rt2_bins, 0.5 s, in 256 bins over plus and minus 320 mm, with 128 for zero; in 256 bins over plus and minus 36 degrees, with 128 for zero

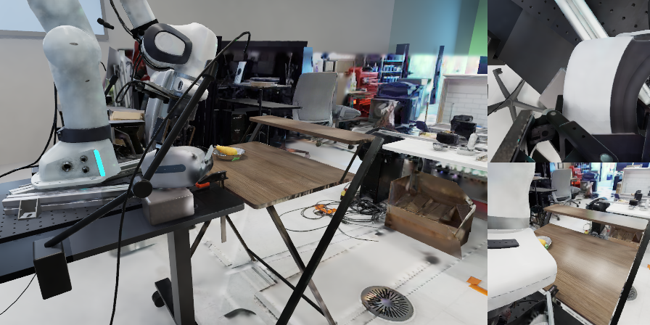R 164 -180 140, -37 -3 -93, 73 61 -31, 74. Camera -54 -945 370, 49 82 -30, 86 -51 0

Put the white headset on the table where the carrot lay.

0 166 123 147 141 127 127 154
